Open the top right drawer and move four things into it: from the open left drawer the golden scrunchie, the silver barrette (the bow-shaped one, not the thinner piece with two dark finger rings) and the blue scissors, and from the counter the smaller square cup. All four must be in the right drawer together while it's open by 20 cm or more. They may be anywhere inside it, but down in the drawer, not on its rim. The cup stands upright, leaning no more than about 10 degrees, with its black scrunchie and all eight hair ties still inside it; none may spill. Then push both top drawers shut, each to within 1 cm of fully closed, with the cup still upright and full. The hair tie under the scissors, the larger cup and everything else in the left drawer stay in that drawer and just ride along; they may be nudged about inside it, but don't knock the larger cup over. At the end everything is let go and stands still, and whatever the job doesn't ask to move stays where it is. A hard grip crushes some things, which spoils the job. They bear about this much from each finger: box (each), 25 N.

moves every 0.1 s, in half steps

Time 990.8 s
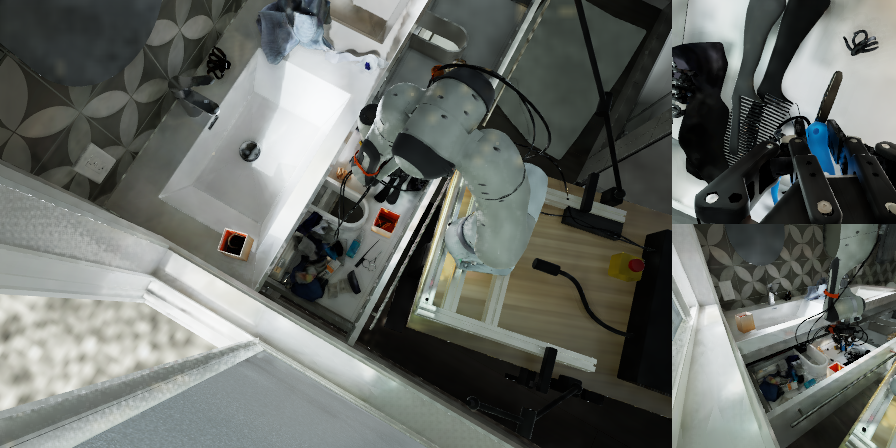C578 R541849380518598497403518516025e552682338

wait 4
R499464502
R502428501
R510386511
R519350514498500503490
R532364525497500508490
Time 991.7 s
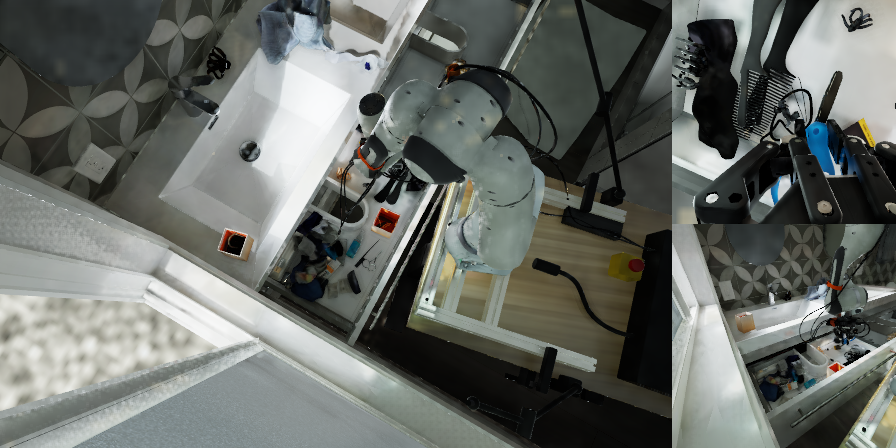C578 R542838386518598500403518515025e557677334

R544392532495498511490
R551424539495498511490
R544454528493496507490
R543472536493494507490
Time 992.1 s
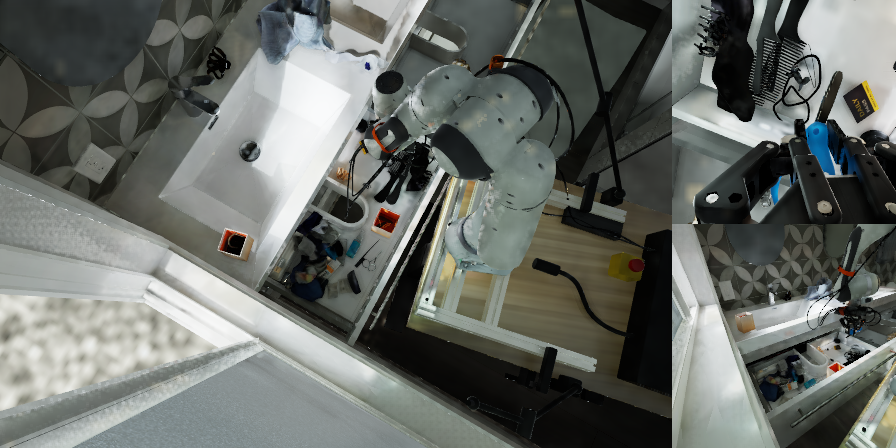C578 R547827394514599501402513516025e568670333

R544484546495492508490
R545488561496492510490
R532488555496494510490
R527490562498494511490
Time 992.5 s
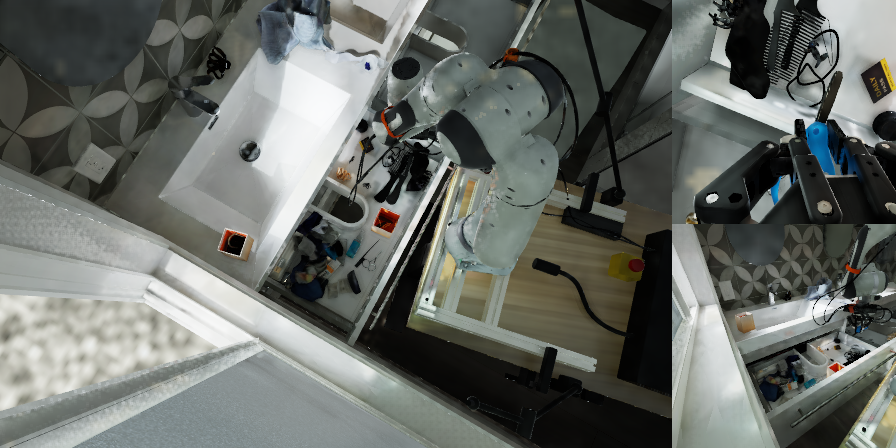C578 R555826402511599500401510514025e572669337

R528496569498492511490
R531498578498492511490
R527502566499494509490
R529504570497494508490
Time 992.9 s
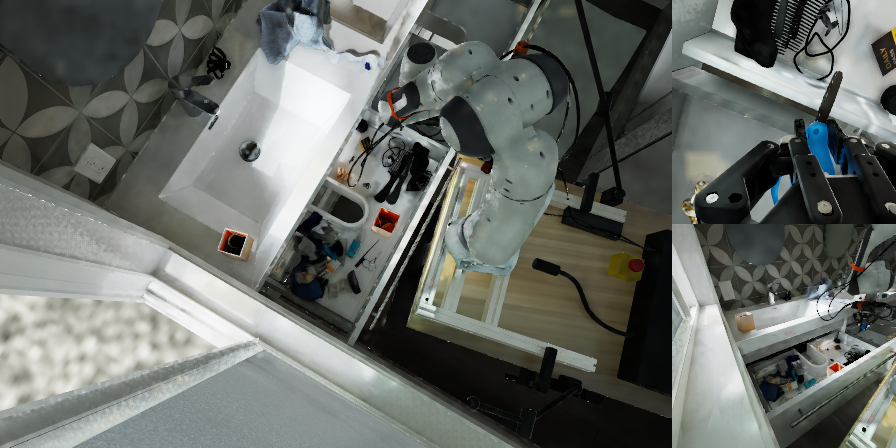C578 R560825413506600501401506511025e574671342

R528504572496492510490
R532504581498492511490
R524504567496494510490
R526504568496494510490
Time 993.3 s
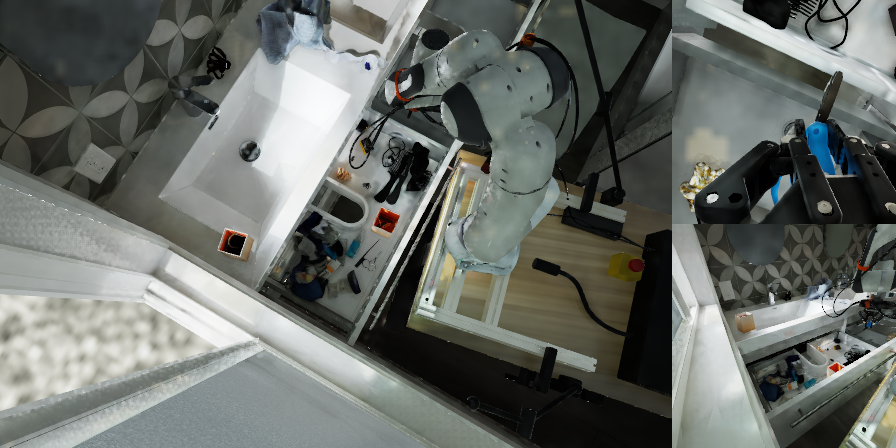C578 R566825422503600502400503509025e575672347

R527504571496492510490
R528504579495492511490
R522504566496492510490
R525504570495492511490
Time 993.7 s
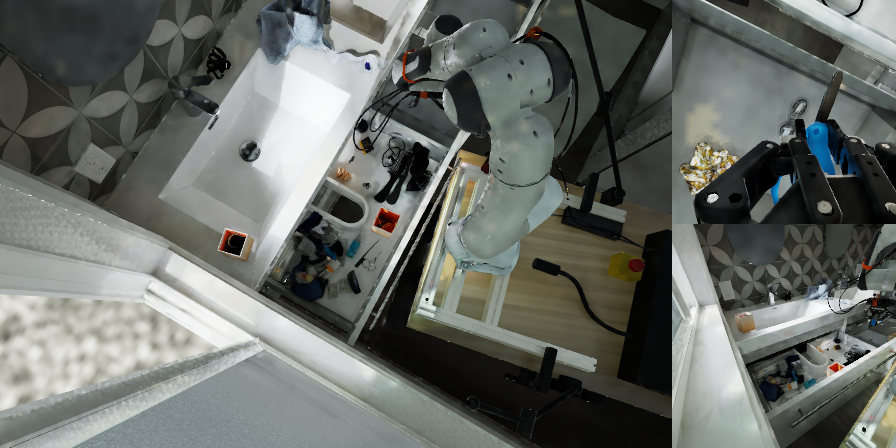C578 R572825434499600503400499507025e578676353

R524506574495492511490
R526506582497492512490
R520504569498494511490
R522506570497492512490
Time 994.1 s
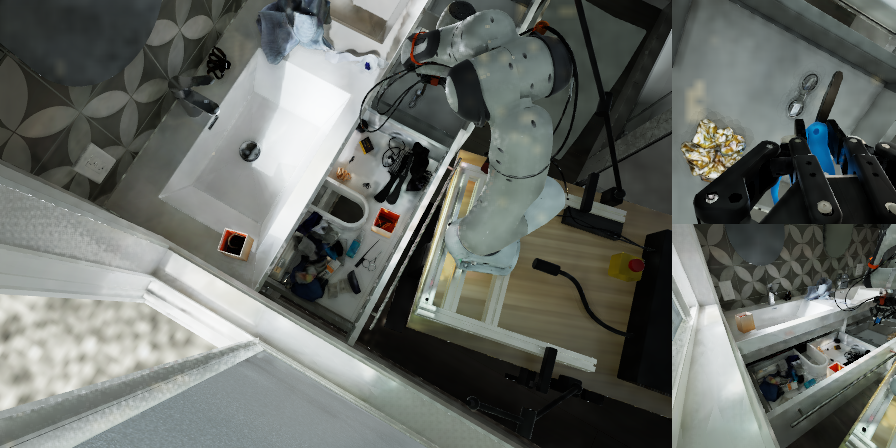C578 R578825444496600503400495505025e581679359

R522508575497492512490
R525508584496492514490
R519506571497492512490
R518522573497492512490
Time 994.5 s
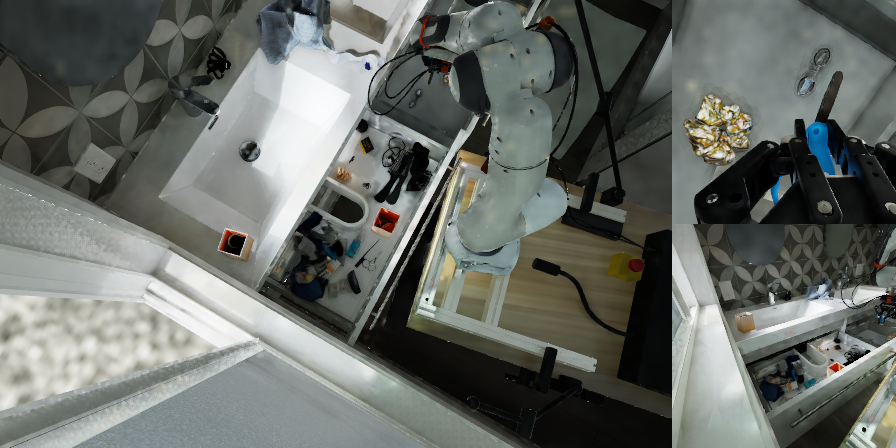C578 R584825454492600502400492503025e584683365

R515536573499492513490
R517548579499492513490
R510542563498494511490
R505558553498494511490
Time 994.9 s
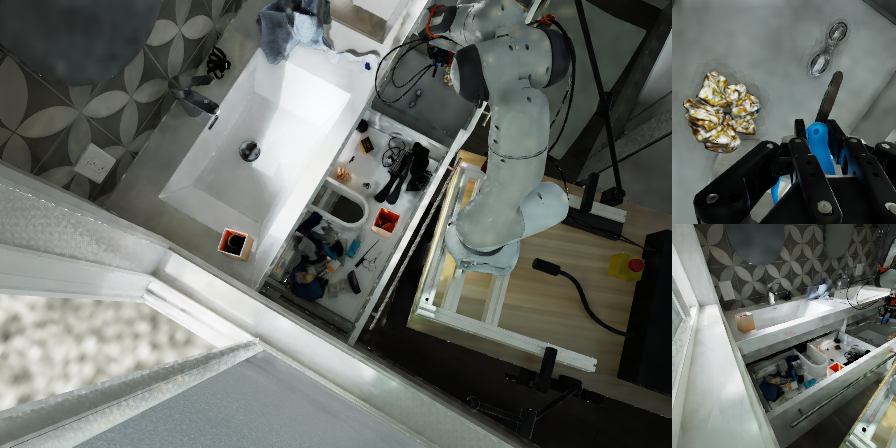C578 R588831463489599502401489501025e587690372

R494572543499494509490
R490588539499494509490
R489574533497494508490
R491578530500496507490
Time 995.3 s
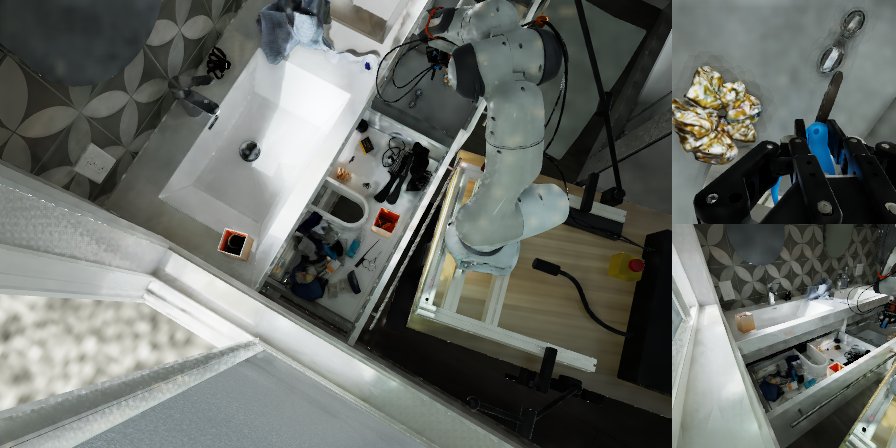C578 R589842466487599500401487500025e588699378

R489578529501496506490
R487578525504498505490
R488572523504498505490
R487554520504498505490
